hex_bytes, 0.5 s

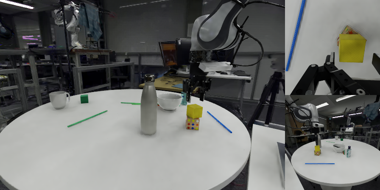R 240 199 660, 0 100 0, -93 0 -36, 69. Camera 328, 0 26 97, 100 -1 0

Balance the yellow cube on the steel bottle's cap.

7E58119597FF809801349
